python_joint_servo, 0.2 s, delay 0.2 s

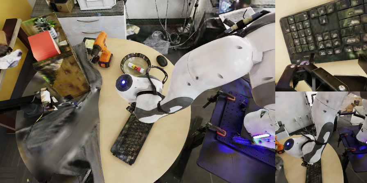R joints 29 48 -14 -105 0 141 34, 574 132 72, -11 -22 -97, 26 93 -25, 85. Camera 431 450 915, 21 -41 -89, -89 -45 0
arm.servo_j([0.509, 0.832, -0.236, -1.825, -0.003, 2.458, 0.592])
arm.gripper.move(0.085)

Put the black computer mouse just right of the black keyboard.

arm.servo_j([0.256, 0.732, -0.235, -1.978, 0.080, 2.597, 0.385])
